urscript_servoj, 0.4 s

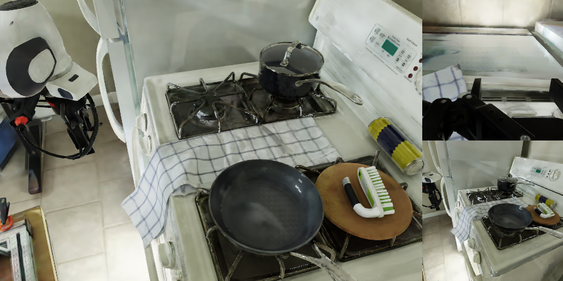R joints 33 -13 15 -157 -7 148 64, 285 291 16, 12 -2 -99, 19 98 0, 80. Camera 273 -395 603, 32 65 -69, 90 -44 0
servoj([0.5785, -0.2324, 0.2649, -2.7473, -0.1227, 2.5898, 1.1124])
rq_move(24)

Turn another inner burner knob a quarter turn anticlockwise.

servoj([0.5873, -0.2773, 0.2695, -2.7771, -0.0753, 2.5587, 1.0969])
rq_move(26)
